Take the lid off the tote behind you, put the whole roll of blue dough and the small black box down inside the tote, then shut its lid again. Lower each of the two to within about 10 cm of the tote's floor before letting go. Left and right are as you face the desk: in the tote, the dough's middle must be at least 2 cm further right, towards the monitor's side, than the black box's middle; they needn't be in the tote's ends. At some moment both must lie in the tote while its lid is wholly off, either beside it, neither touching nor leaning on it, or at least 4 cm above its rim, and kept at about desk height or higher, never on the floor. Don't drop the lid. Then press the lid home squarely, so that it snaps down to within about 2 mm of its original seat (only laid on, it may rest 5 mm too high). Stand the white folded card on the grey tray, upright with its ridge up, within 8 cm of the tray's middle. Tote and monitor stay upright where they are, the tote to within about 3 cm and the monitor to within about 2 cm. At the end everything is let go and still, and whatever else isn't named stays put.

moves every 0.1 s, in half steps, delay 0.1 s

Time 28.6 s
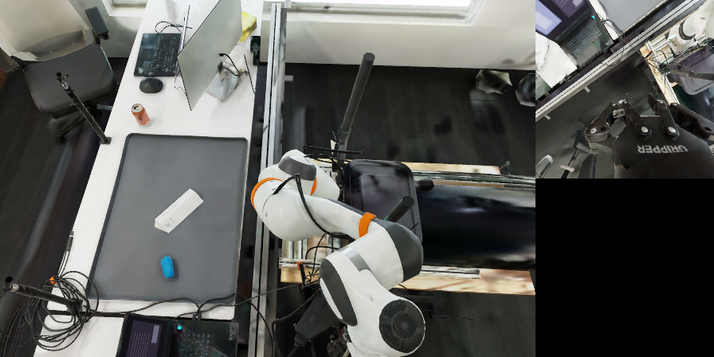C564 R544720258495600504559500581046e517716344

hold
hold
hold
hold
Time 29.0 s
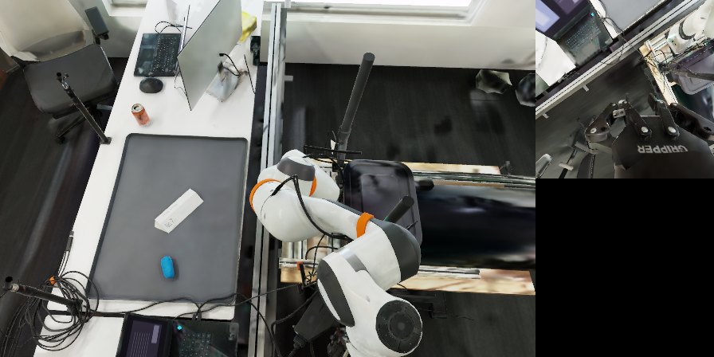C564 R544720258495600504559499581046e516716343

hold
hold
hold
hold
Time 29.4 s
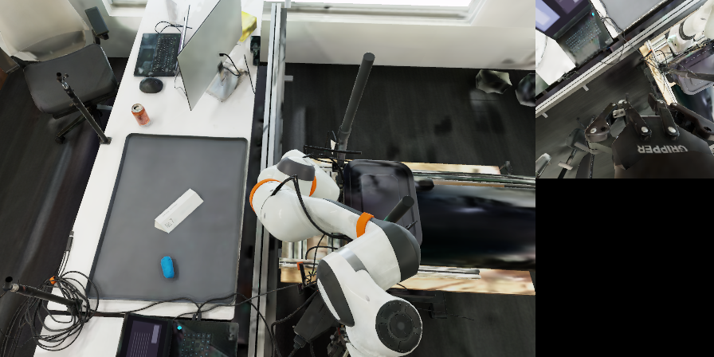C564 R543720258495600504558499581046e516716344

hold
hold
hold
hold
hold
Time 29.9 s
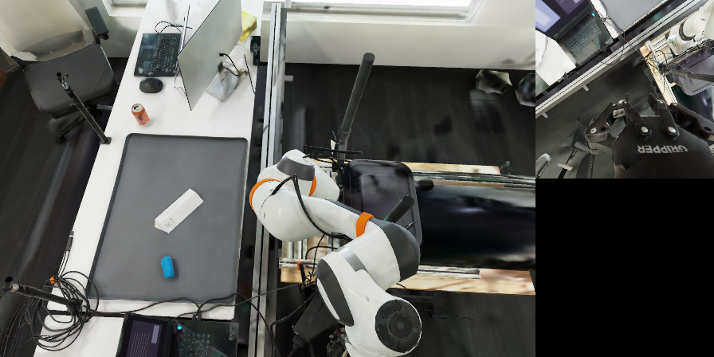C564 R543721259495600504558500581046e516716344

hold
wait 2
R502500497
hold
hold
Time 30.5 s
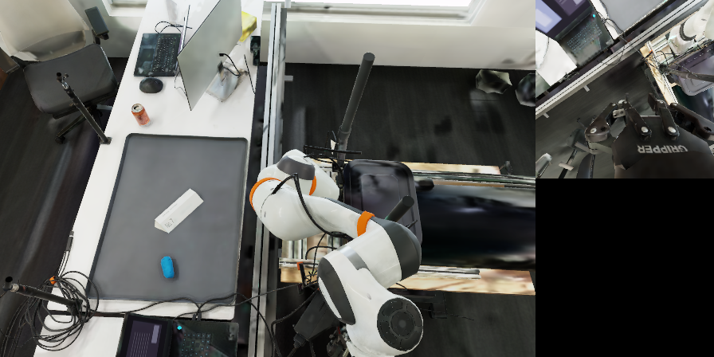C564 R543720259494600504558500581046e516716344

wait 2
R513496501500496500500e506496501
R552486511496480500500e513490510
R612472528490458501500e521478522
R678460557484432504500e533464539
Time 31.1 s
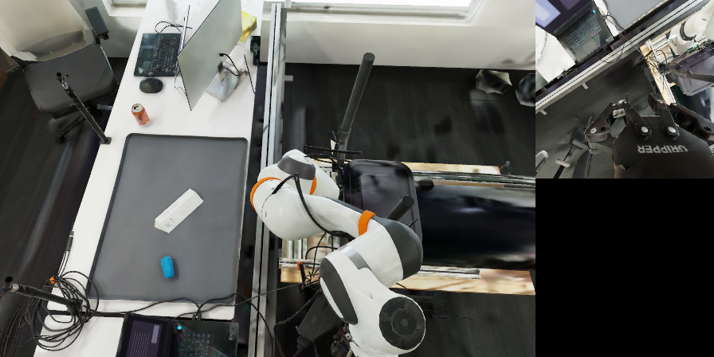C564 R549719259497600502551500586046e518715346

R742458595479408508500e544454555
R685470580483428508500e536462545
R709490611483416513500e541460555
R742520649487398513500e548458564
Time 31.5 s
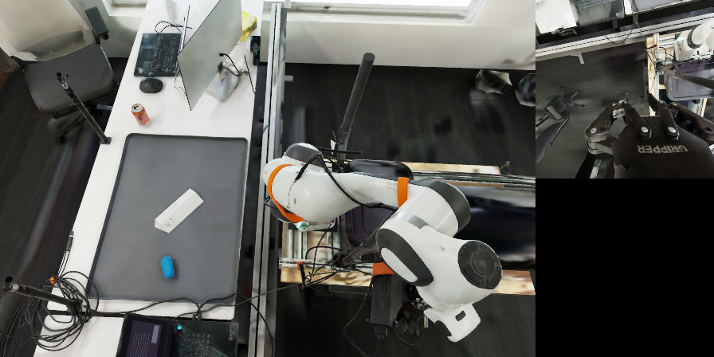C564 R583714272496600491512509599046e523709352

R684524621492418509500e531470549
R706556662492408516500e545464565
R722596705497392520500e556464576
R667582665500416516500e543472561
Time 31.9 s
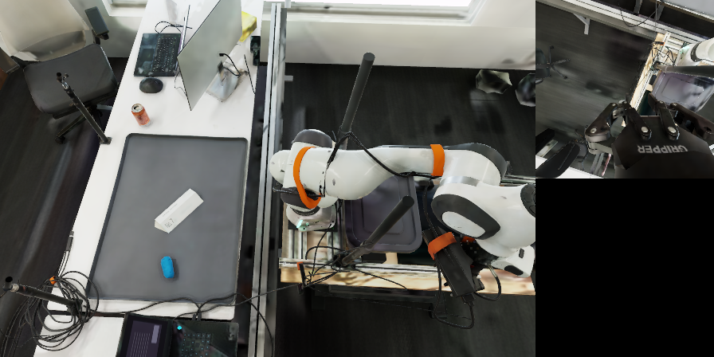C564 R619721297498599488461510591046e530704360

R669624699503410523500e558472570
R660666726510400525500e567474578
R616632678510422518500e546482559
R599666696513422522500e557486565
